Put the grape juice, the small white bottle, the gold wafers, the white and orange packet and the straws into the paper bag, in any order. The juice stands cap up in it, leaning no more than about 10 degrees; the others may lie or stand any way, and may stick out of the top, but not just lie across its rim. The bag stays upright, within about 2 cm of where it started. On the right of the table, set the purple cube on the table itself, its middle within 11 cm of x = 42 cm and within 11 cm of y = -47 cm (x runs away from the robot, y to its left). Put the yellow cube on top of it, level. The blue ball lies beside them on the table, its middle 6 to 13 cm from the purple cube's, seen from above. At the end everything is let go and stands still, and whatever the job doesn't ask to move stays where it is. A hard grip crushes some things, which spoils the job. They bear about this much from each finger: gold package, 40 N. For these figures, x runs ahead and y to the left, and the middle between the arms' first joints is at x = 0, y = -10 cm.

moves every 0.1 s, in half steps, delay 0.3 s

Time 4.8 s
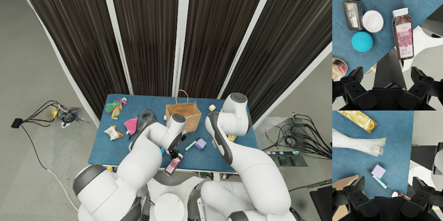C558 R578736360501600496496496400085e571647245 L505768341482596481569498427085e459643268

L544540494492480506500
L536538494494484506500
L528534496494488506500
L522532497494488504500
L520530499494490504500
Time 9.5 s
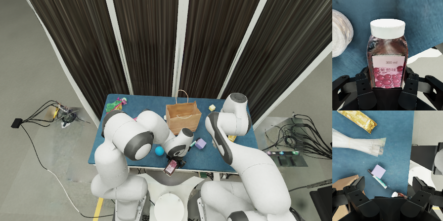C558 R578736360501600496496496400085e571647245 L514803334479594473581501441053e465648319

L500480496
L500450496
L500420496
L494394500
L487406511504504502490
L483430513508506504490
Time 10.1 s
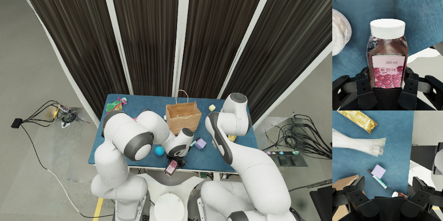C558 R578736360501600496496496400085e571647245 L515801332481594470582498443053e465647316

L480456509506504504490
L484476499
L486486493
L486490493
L488490497
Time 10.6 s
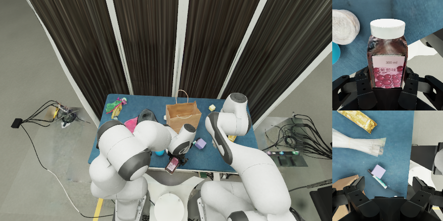C558 R578736360501600496496496400085e571647245 L515790334480594473582501442053e465643303

L490490501
L494490502
L496492502
L500496502
hold
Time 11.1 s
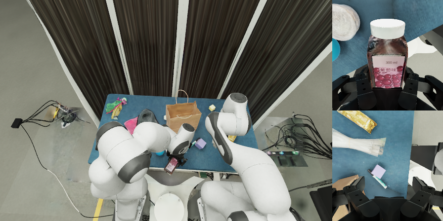C558 R578736360501600496496496400085e571647245 L514789334480594472581500442053e465642301

hold
L502504498
L502504498
L502504498
L504502498
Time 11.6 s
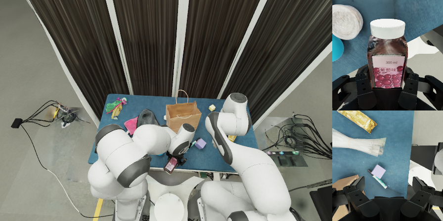C558 R578736360501600496496496400085e571647245 L513789334479594473581501441053e464642296

L504502500
L504502500
L504502500
R494472504500512500490 L504474502501504488490
R490442509502524500490 L504446506505508478490
R475408519502540500491 L497410518512514465490
R461384526500550500500 L484378529524518463490
R446378539500556500500 L474358540532518460490
R437382548500558500500 L472350542536518458490
R429396558498558500500 L471354546536518456490
R424410568496558502500 L473364548531518454490
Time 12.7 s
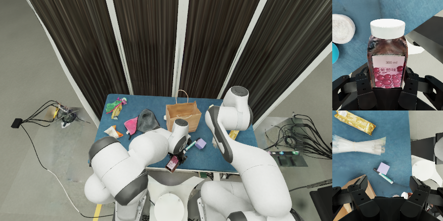C558 R573719364501600499471499404075e569647246 L516774337502597474574481436053e460643277

R420422579494558502500 L473376554529518454490
R417428587492560504500 L475384560527518454490
R413432593492560504500 L480390567527516454490
R411434595492558506500 L482394571527516454490
R415442589492554506500 L488406569526514458490
